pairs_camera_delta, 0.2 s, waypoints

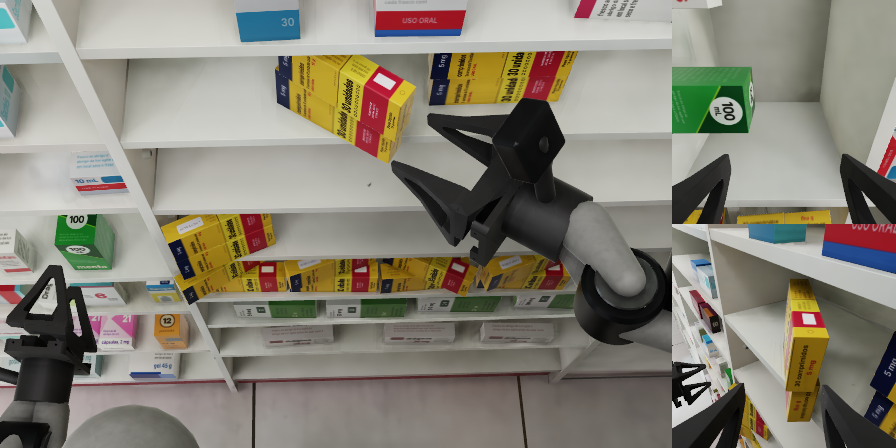R 69 -61 670, -80 -48 36, 59 -76 29, 49. L -309 70 950, 6 -92 39, 0 -39 -92, 70. Camera 810, 0 -40 -92

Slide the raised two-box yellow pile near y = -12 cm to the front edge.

R: position x=-9 y=+24 z=+8 rotation rx=+3.0 ry=+5.1 rz=-3.3 grip=+17 | L: rotation rx=+0.1 ry=+0.0 rz=+0.0 grip=-1
